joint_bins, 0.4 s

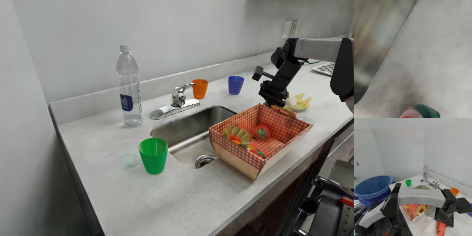R joints -32 144 136 -72 -15 -61, 432 -263 36, 28 13 -95, 50 -86 3, 48. Camera 87 469 418, 69 -51 -50, -59 -81 1

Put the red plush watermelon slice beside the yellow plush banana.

128 128 128 128 128 128 213
